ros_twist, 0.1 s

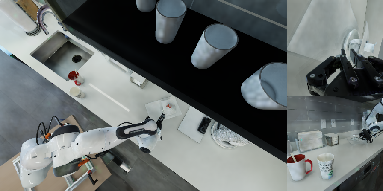R 789 -276 40, 76 25 -59, 57 17 80, 18. Camera 593 -266 982, 19 23 -95, 78 -63 0

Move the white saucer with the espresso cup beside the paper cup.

twist: {linear: {x: 0.028, y: 0.006, z: -0.020}, angular: {x: 0.00, y: 0.00, z: 0.00}}
gripper: {position: 0.018}
